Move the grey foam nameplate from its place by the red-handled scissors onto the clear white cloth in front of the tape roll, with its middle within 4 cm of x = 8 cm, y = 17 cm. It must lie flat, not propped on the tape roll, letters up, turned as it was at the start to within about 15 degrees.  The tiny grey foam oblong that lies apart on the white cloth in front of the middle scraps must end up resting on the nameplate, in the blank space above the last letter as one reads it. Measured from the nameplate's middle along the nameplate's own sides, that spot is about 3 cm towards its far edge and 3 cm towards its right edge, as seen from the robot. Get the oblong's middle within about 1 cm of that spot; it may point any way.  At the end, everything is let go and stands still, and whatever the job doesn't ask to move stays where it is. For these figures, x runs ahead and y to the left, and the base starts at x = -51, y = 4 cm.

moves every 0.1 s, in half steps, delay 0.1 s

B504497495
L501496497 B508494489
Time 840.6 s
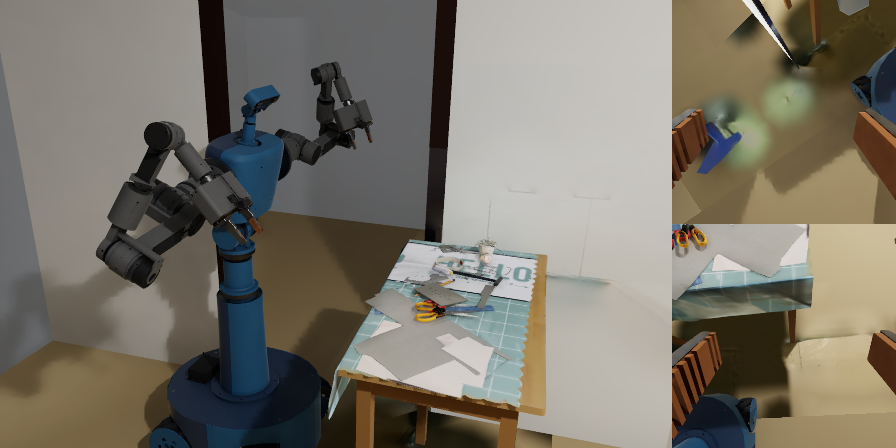C519 R453625585562575476461503408068 L529623821535592482418521447068 E500545

L501496497 B511491484
B514489483
B514488481
B514488481
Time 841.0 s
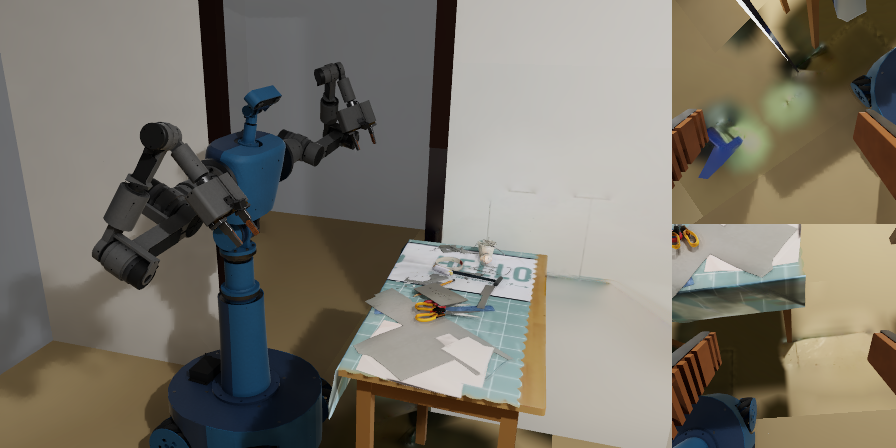C519 R451625581561575475458503409068 L533623816535592481416521449068 E500545

B514488481
B514488481
B514488481
B514488481
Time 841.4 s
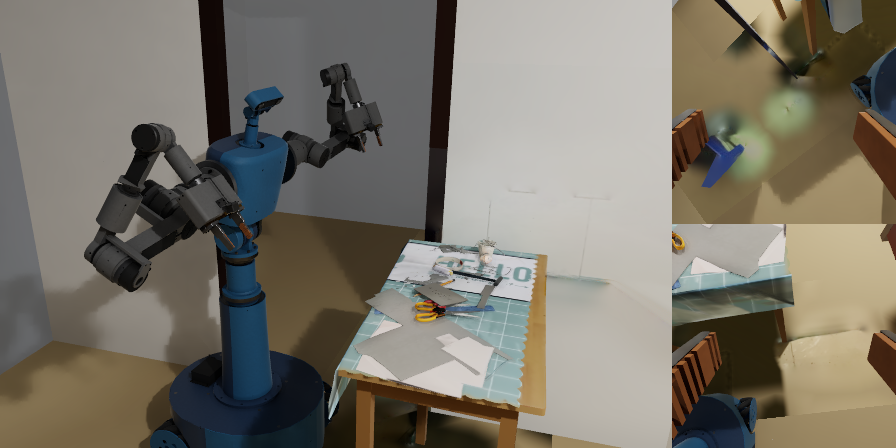C519 R447625576560575472455503411068 L538623807534592480415521452068 E500545

B515489481
B515489481
B515489481
B514488481
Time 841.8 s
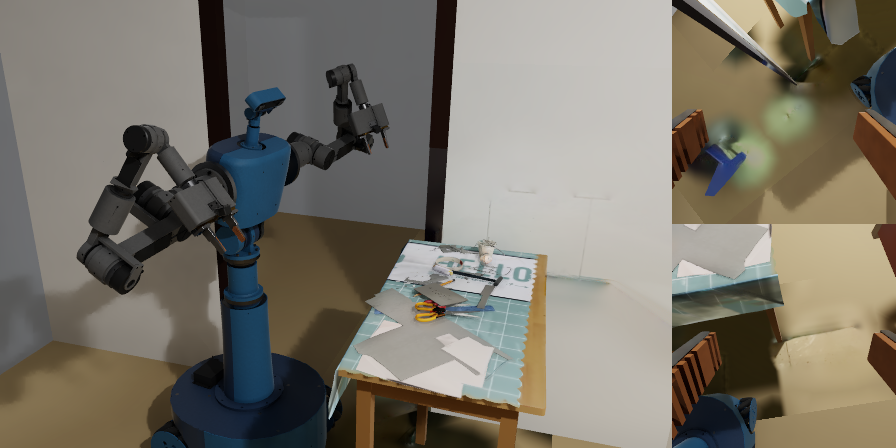C519 R444625571559575470452503412068 L543623798533592479413521456068 E500545

B514488481
B514488481
B514489481
B515489481
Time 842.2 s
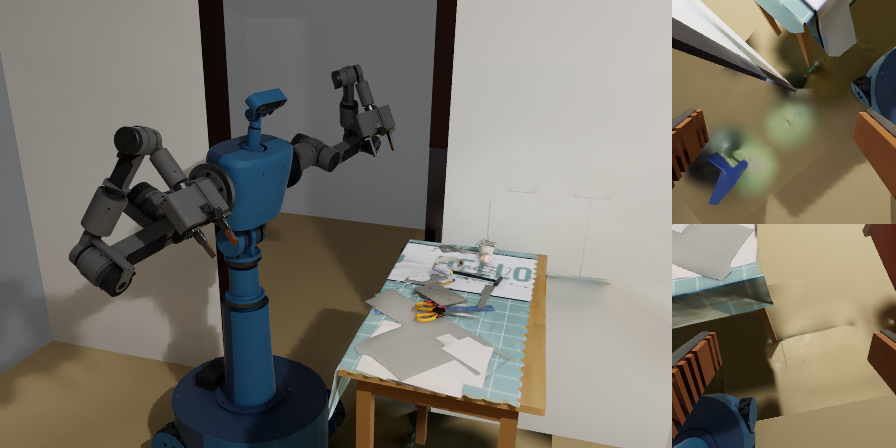C519 R440625565558575468448503414068 L547623789532592477411521459068 E500545

B515489481
B515489482
B514488481
B514488481
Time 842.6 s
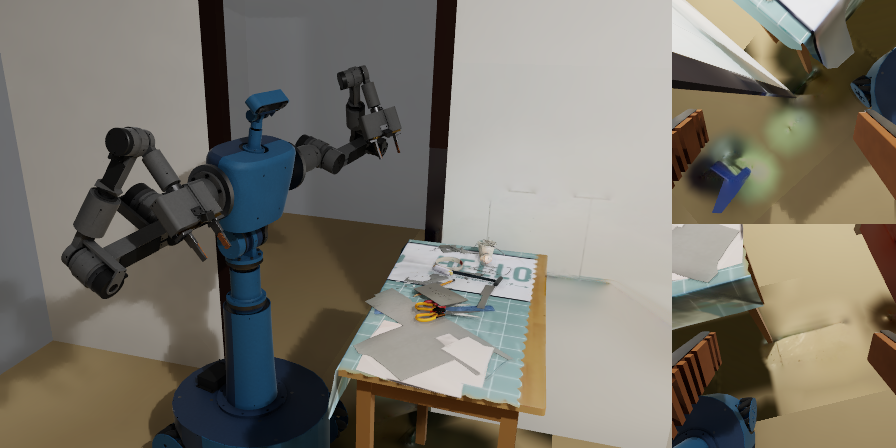C519 R436625560557575466445503416068 L552623780531592476410521462068 E500545

B514488481
B514489481
B515489481
B515489481
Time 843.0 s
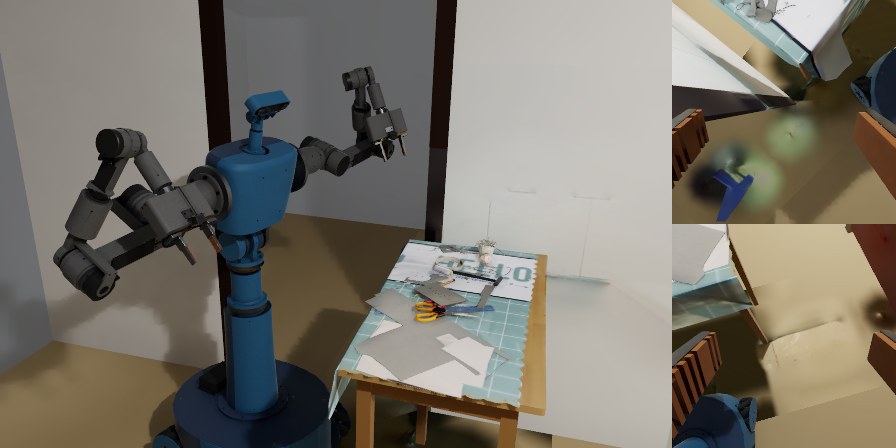C519 R432625556555575464442503418068 L555623771531592475408521466068 E500545

B515489481
B511492487
B507495492
hold
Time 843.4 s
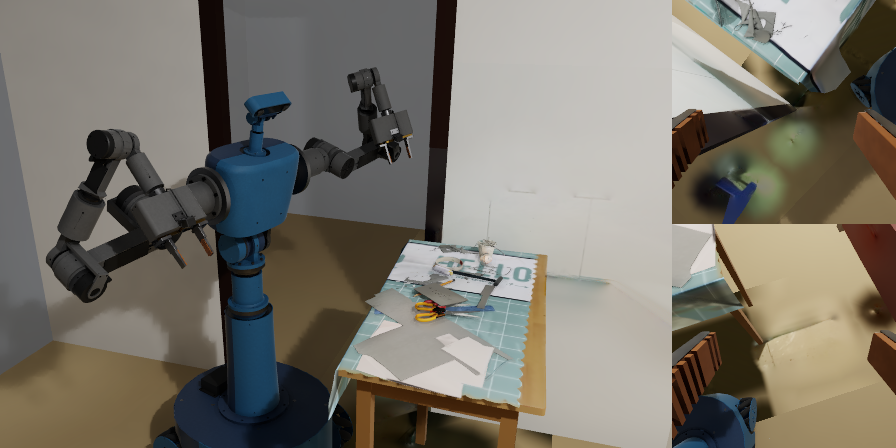C519 R428625551554575462439503420068 L559623762530592474407521469068 E500545

hold
hold
hold
hold
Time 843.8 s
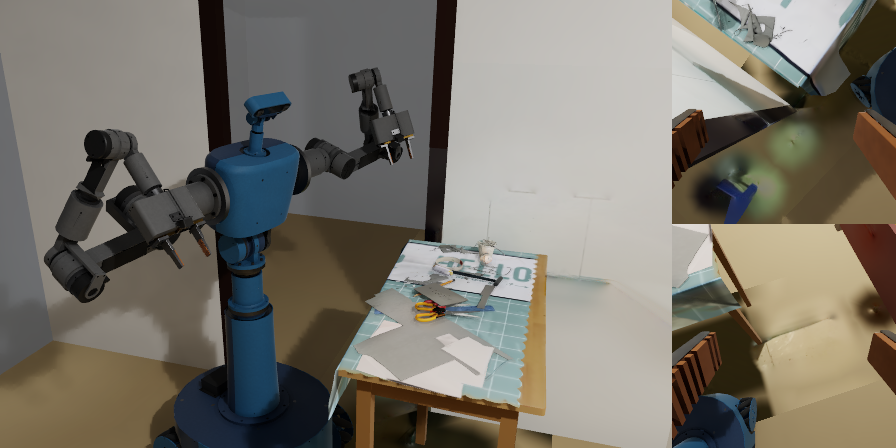C519 R427625551554575462439503421068 L559623761529592474407521470068 E500545

L516490481503502500500
L530478463504504499500
L548474430510506497500
L563472401515508496500
L563486389515510497500
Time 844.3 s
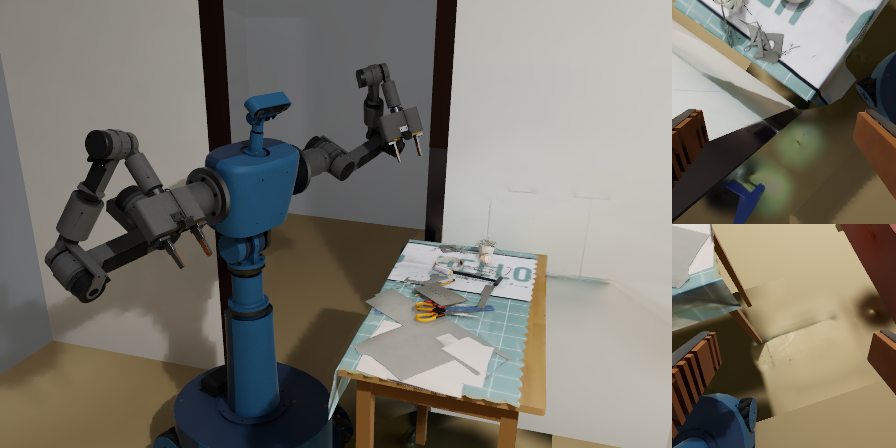C519 R428625551554575462439503421068 L567618750530593477407524473068 E500545

L558500383513512498500
L549516382513514498500
L543528379512514496500
L534540378512516496500
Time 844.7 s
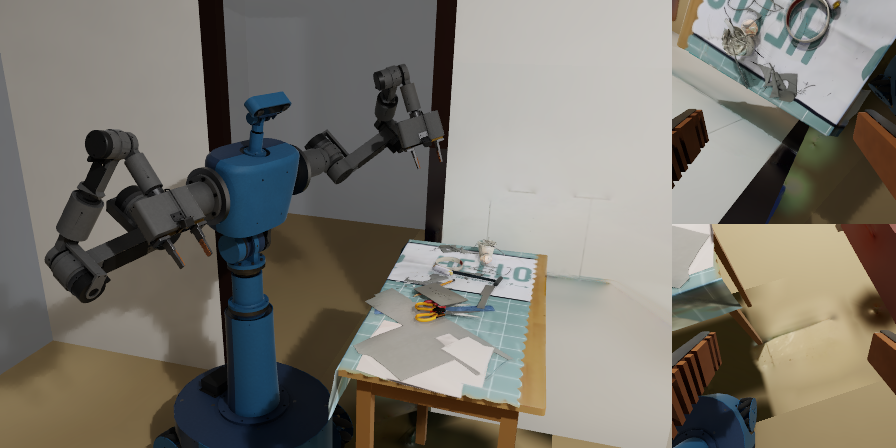C519 R427625551554575462439503421068 L579619724530594483405528484068 E500545

L527548381512516496500
L518558383510516497500
L510564386509516498500
L500572388509518498500
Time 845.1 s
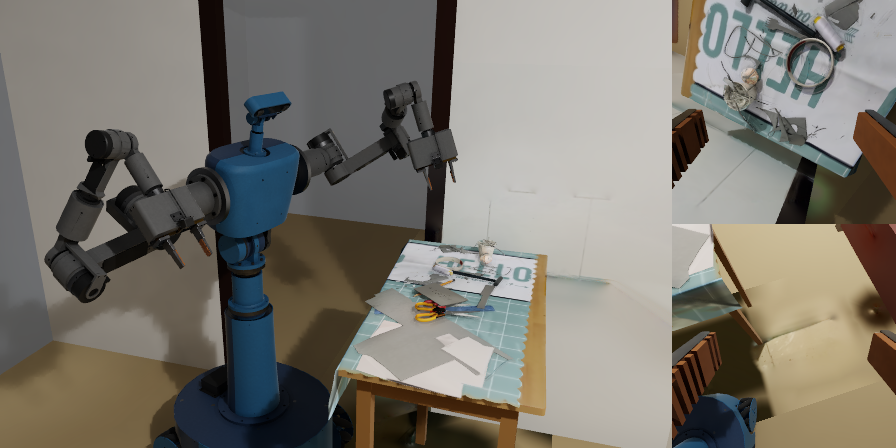C519 R427625551554575462439503421068 L585630699531594487405531498068 E500545

L492578392510518497500
L484582397509518498500
L476584401507520500500
L467588405506520498500
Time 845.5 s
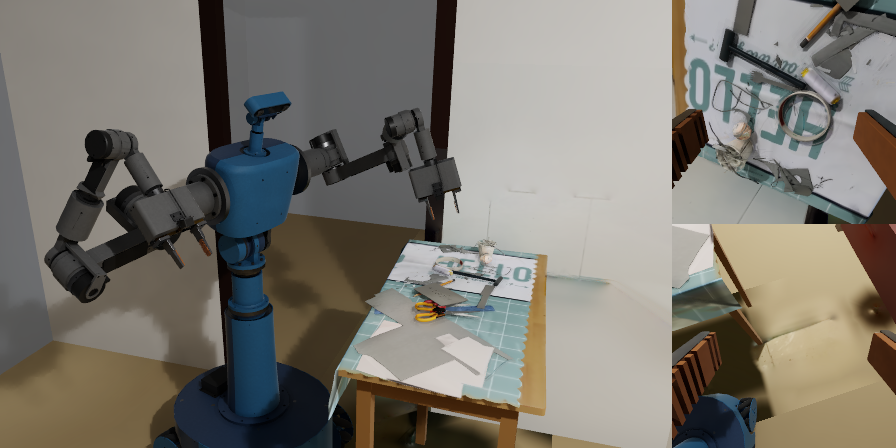C519 R427625551554575462439503421068 L583646675530595489406532513068 E500545

L459590411506520498500
L451592417507520500500
L445592419506520501500
L446578433503518500500
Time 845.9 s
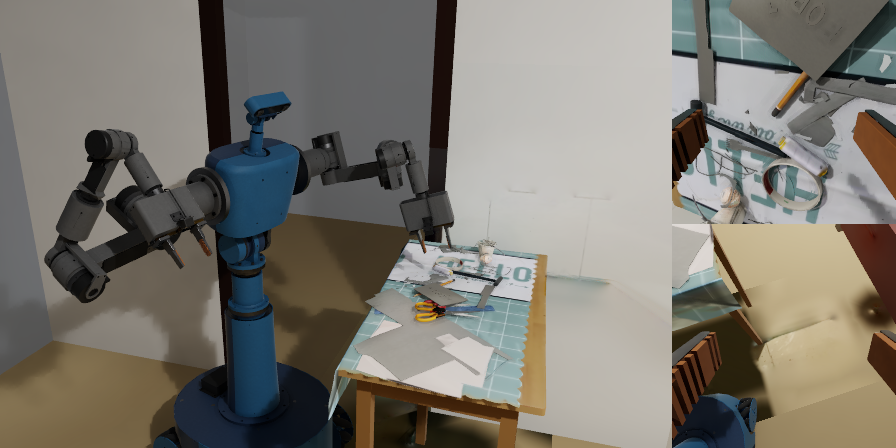C519 R427625551554575462439503421068 L575666656530595488409532528068 E500545

L449566448503516500500
L459550461503512500500
L467538472503508500500
L477524482503506500500
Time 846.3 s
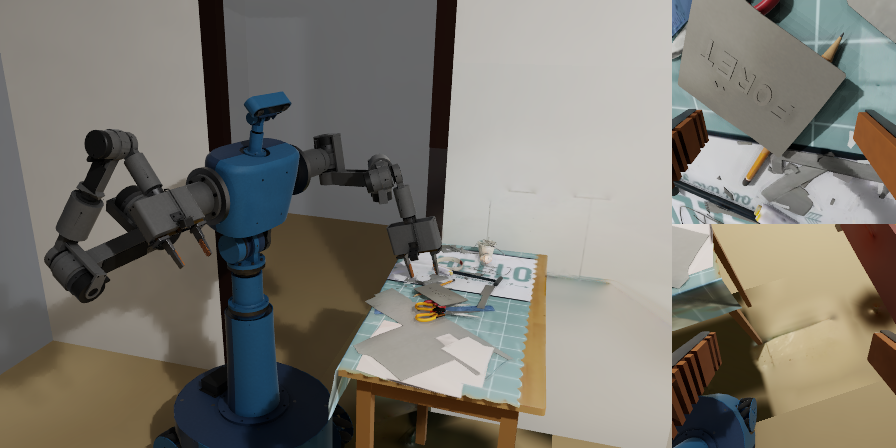C519 R427625551554575462439503421068 L565679646528595487413531538068 E500545

L484514489
L494506495
hold
hold
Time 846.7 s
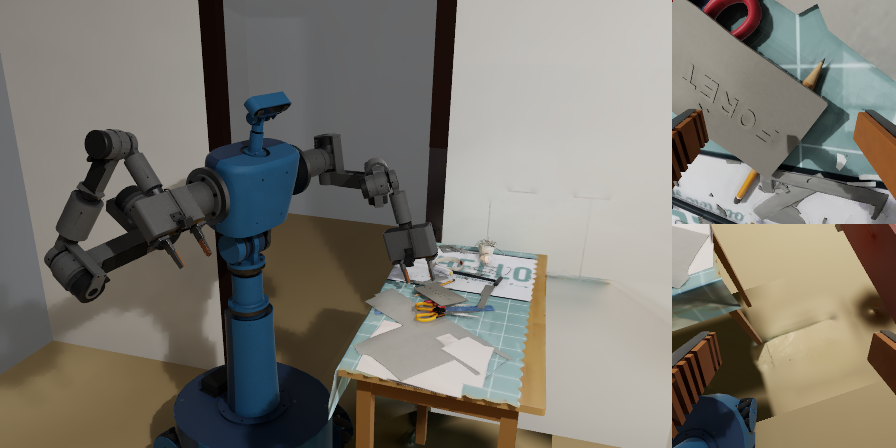C519 R427625551554575462439503421068 L563681644528595488413530539068 E500545

hold
L505520496501502502500
L511538492
L508532494
L505522496
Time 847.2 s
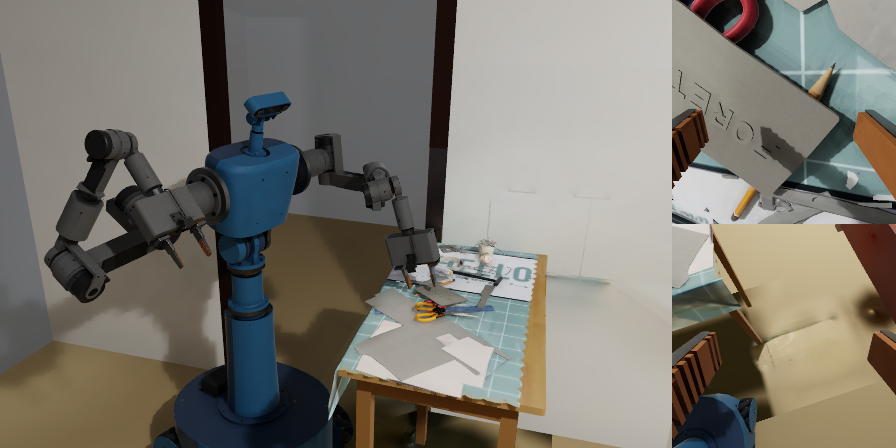C519 R427625551554575462439503421068 L564686643527596488413530540068 E500545

L505516496
L505512496
L507498500490500480500
L503492500487500475500
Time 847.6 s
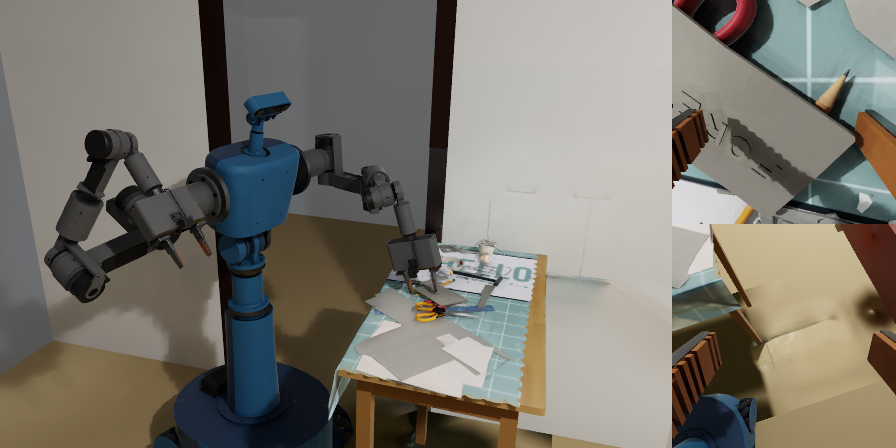C519 R427625551554575462439503421068 L565689642530594486414533540068 E500545

L508488504483502463500
L502482503474500445500
L492482506472502439500
L489486506476502443500
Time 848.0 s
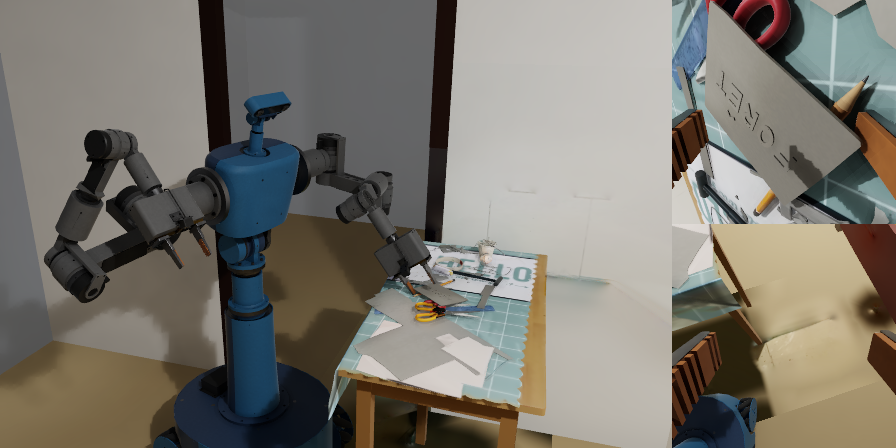C519 R427625551554575462439503421068 L565685642560575472432566531068 E500545

L488490504479502451500
L490496503484500465500
L491500504489500478500
L495500504494500489500
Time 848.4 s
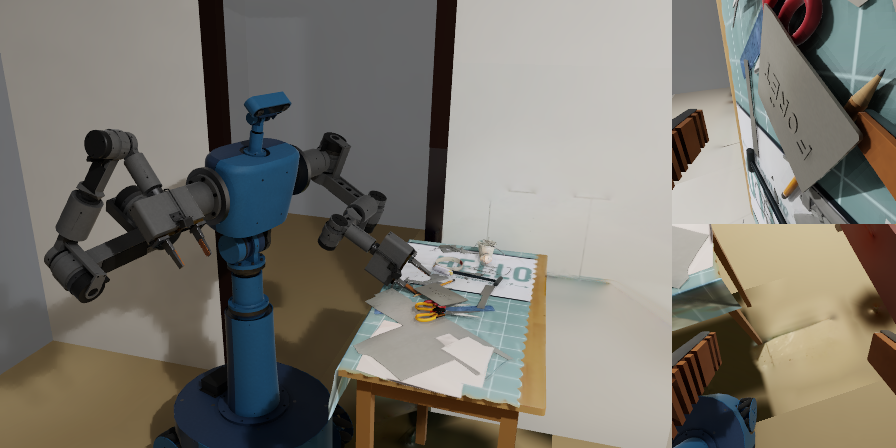C519 R427625551554575462439503421068 L564683643580547463458589520068 E500545

hold
hold
hold
hold
L500498500499500498460
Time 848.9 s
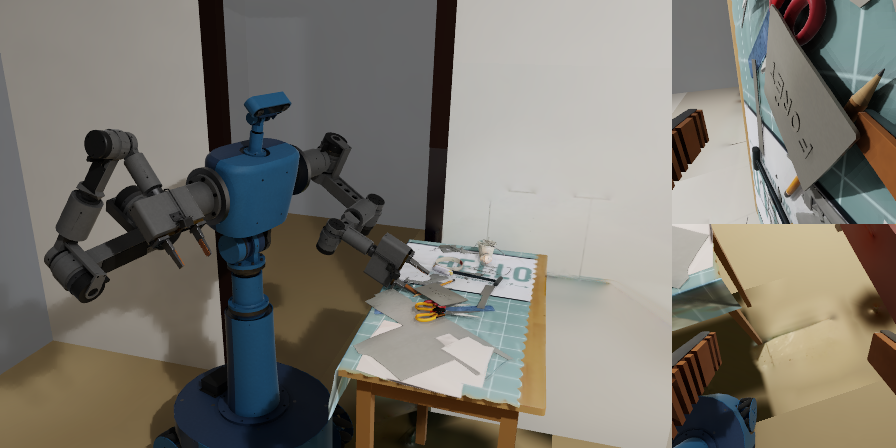C519 R427625551554575462439503421068 L564683643582543462461590518068 E500545

L499496498498500497460
L500496500498500497460
L500494500498500497468
L500494500499500496494
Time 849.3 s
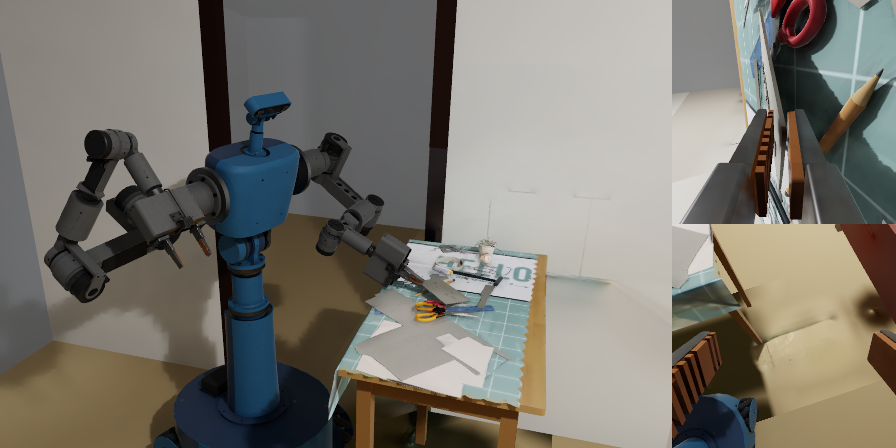C519 R427625551554575462439503421068 L564682643582542462462591518004 E500545

L498496501498500494500
L497496500
L499494498498500497500
L500494500496500495500
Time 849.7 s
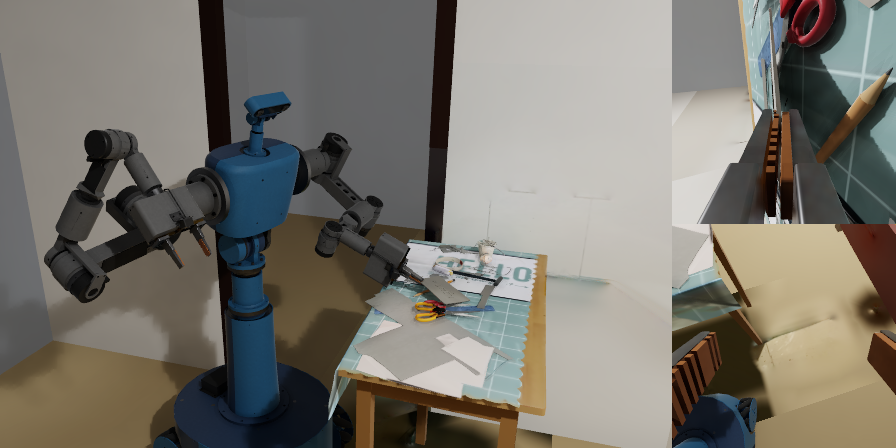C519 R427625551554575462439503421068 L564681643584538461465592517001 E500545

L498496501496500495500
L501492512497500492500
L501488522496500491500
L502480523493500483500
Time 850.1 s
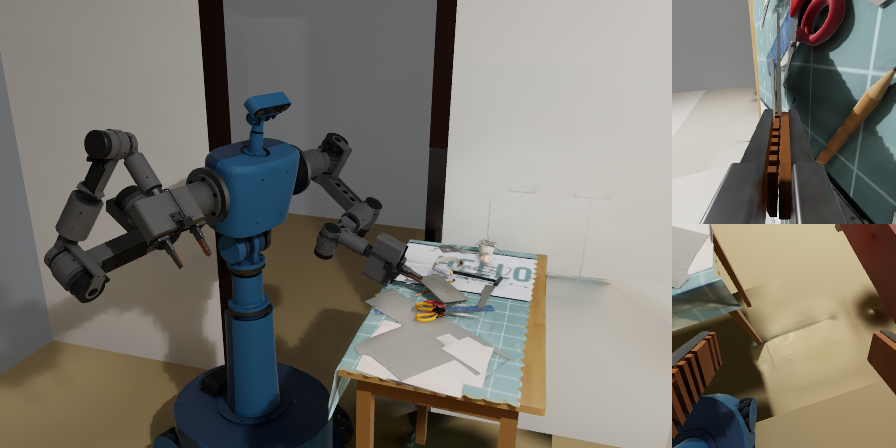C519 R427625551554575462439503421068 L563680644585534460469594514000 E500545

L504470522491500477500
L501474514490500480500
L500480507491500484500
L500490503497500492500
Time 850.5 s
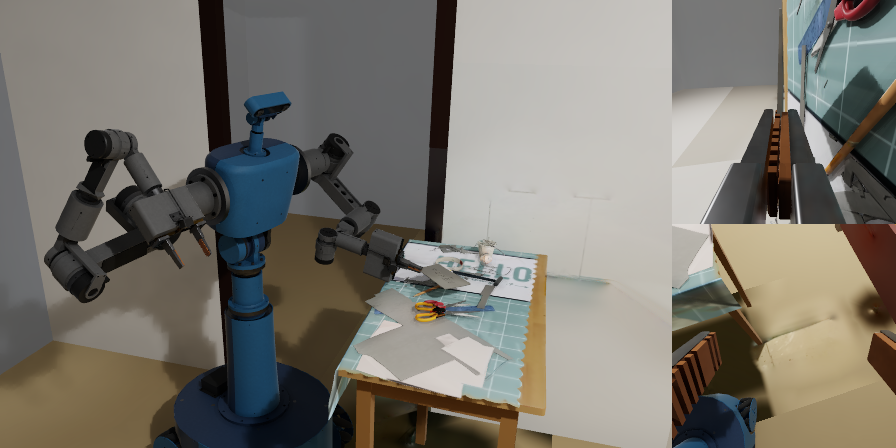C519 R427625551554575462439503421068 L563674648589518458483598508000 E500545

hold
hold
hold
L495500516498500497500
L489502533497500492500
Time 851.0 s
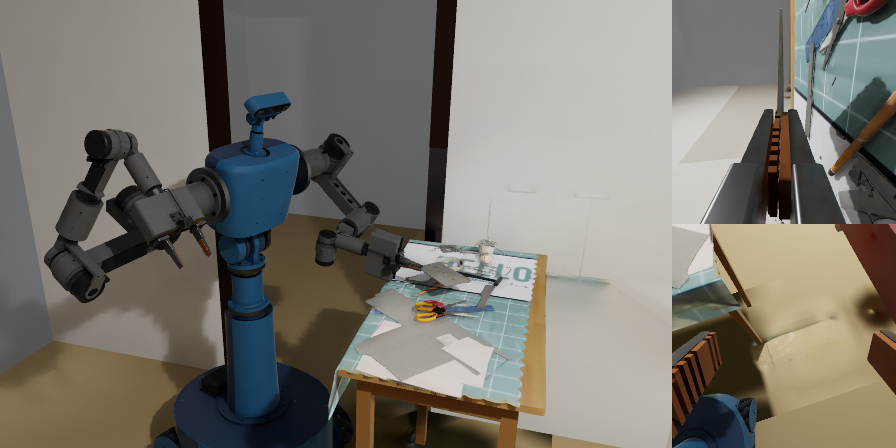C519 R427625551554575462439503421068 L563674649590516458486599507000 E500545

L483506568495502486500
L476508595491502482500
L472512610491502482500
L469512616492502479500
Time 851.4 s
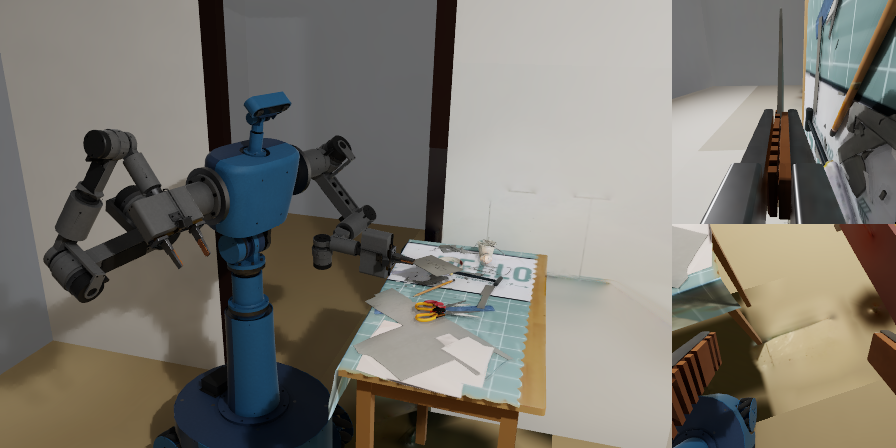C519 R427625551554575461439503421068 L559674665590503456497600502000 E500545

L471516619493502480500
L473520618495502486500
L473526615498500491500
L475532614500500493500
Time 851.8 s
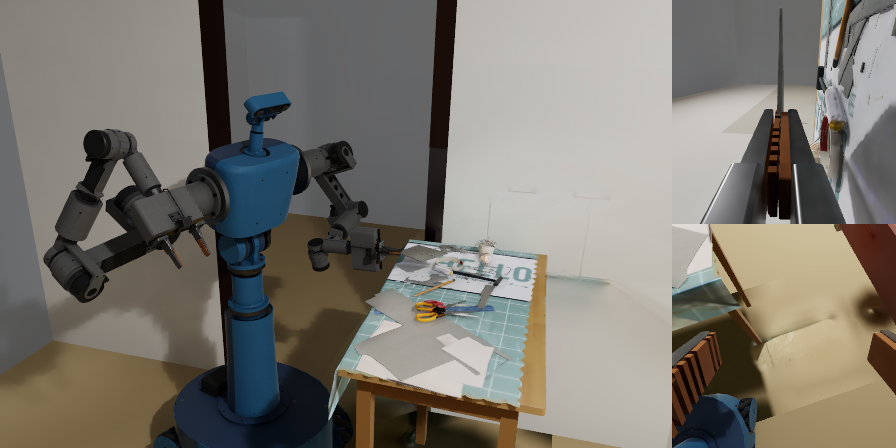C519 R427625551554575461439503421068 L552678690589490455509599496000 E500545

L489536608500500497500
L501540604502500503500
L507540577505500506500
L513540550506500508500
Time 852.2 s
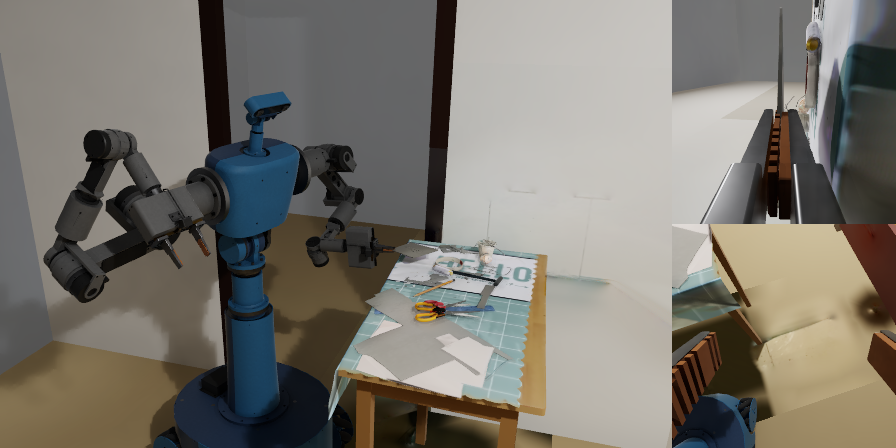C519 R427625551554575461439503421068 L551686713589490455509600496000 E500545

L509532526505500506500
L503522508504500505500
L501512502
L500506500
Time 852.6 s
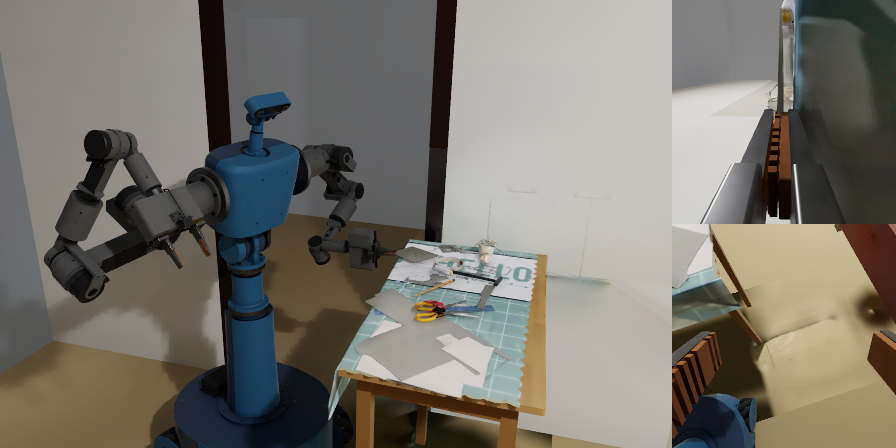C519 R427625551554575461439503421068 L552691718589495455505600499000 E500545

hold
hold
hold
hold
L498500501500500500516
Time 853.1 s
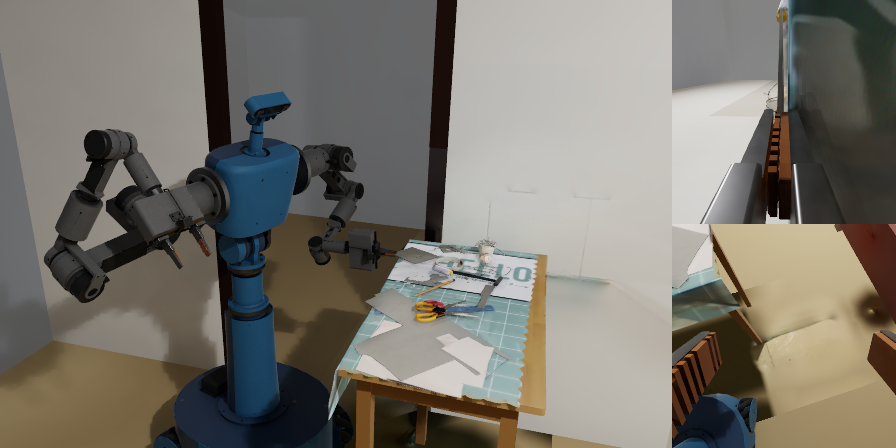C519 R427625551554575461439503421068 L552692718589495455505600499000 E500545

L498500501500500500516
L488500504
L479498508
L475484503498500497500
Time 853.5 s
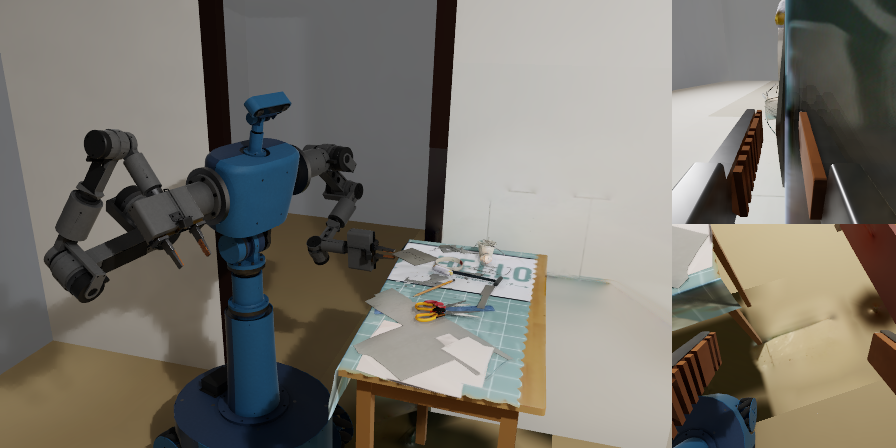C519 R427625551554575461439503421068 L551692718589495455505600499016 E500545

L473470497497500492500
L493456468494492499500
L516448441492486509500
L535450417488482524500
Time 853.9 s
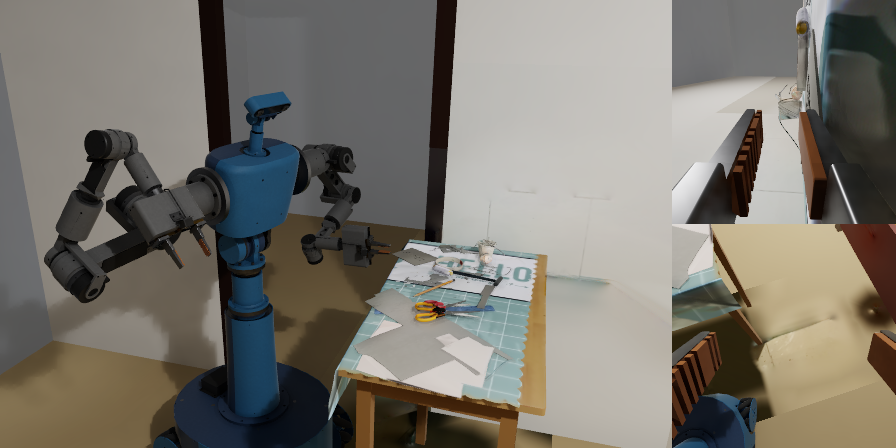C519 R427625551554575462439503421068 L548685714591493459506600497016 E500545

L551454400489478536500
L551458398488478541500
L550458399489478543500
L535472420488476544500
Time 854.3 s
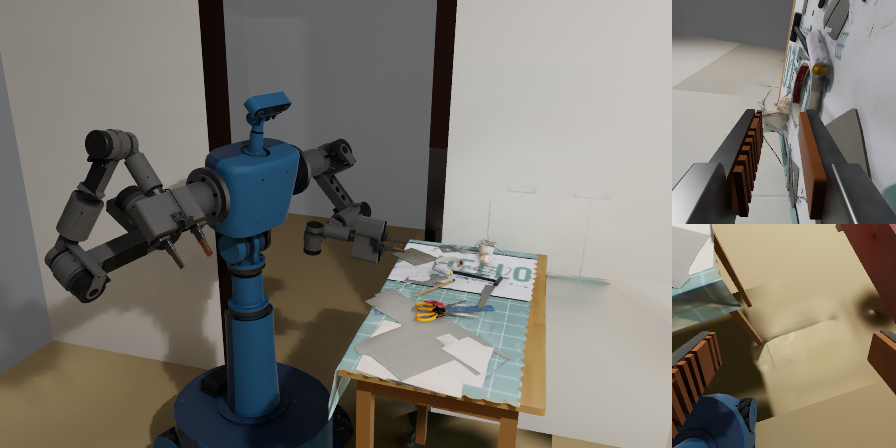C519 R428625551554575462439503421068 L559676694595517475480597488016 E500545

L521484445486472545500
L513498470487468547500
L504506485487464550500
L503510490487462552500
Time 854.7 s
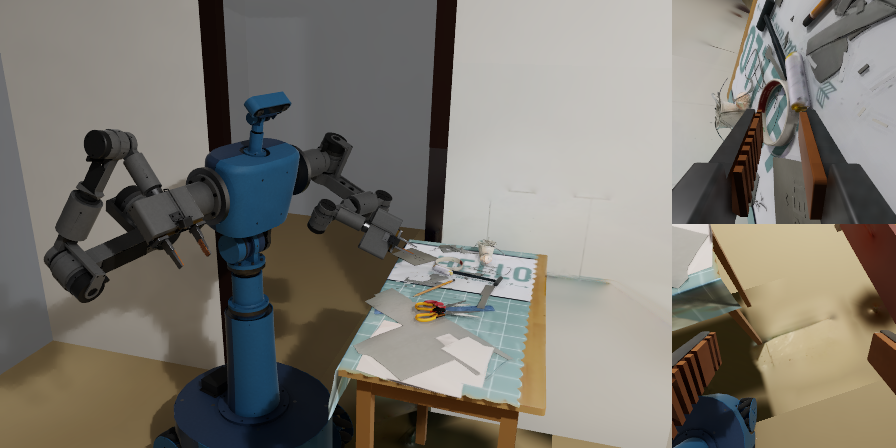C519 R427625551554575461439503421068 L563675684587548493452582469016 E500545

L502506496492474536500
L499506496489472538500
L498518491481456559500
L501516492479450568500
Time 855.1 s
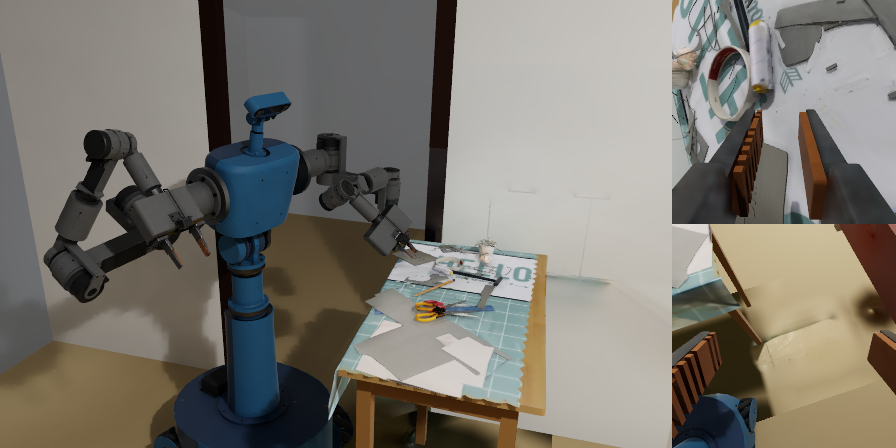C519 R427625551554575461439503421068 L563678682565576507438558447016 E500545

L499516488477448570500
L499518488478448571500
L500520487481456562500
L503522488484464549500
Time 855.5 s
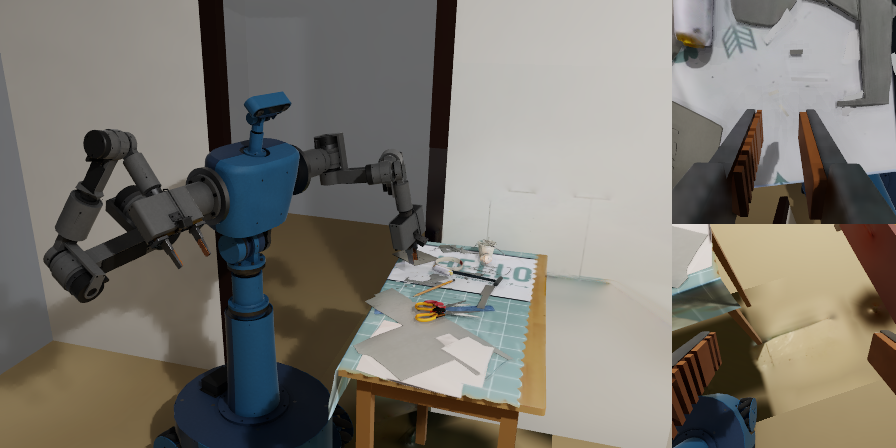C519 R427625551554575461439503421068 L562682679514599508445515417016 E500545

L507526490492480529500
L512528489497492510500
L508522491
L505514496
